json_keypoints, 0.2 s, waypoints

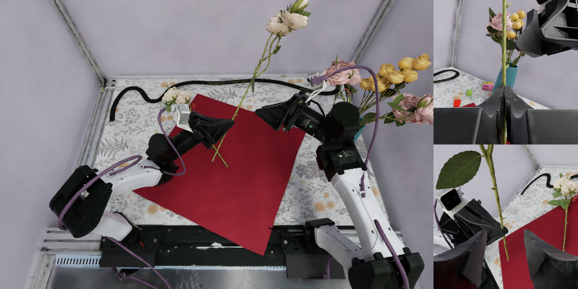R 278 -122 387, 60 80 6, 67 -46 -59, 43. L 275 -25 332, 40 -81 42, -91 -31 27, 3. Camera -152 -15 950, 49 3 -87, 2 -100 -3
{"right": {"points": [206.0, -217.3, 379.7, 257.1, -107.3, 405.8, 299.1, -136.0, 368.8]}, "left": {"points": [226.0, 73.0, 281.4, 264.2, -28.1, 334.8, 284.9, -21.0, 328.6]}}

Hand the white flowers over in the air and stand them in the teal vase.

{"right": {"points": [205.3, -218.0, 379.2, 256.7, -108.0, 405.4, 299.1, -137.5, 367.6]}, "left": {"points": [227.7, 72.8, 276.2, 268.0, -28.8, 326.8, 286.1, -22.5, 321.1]}}
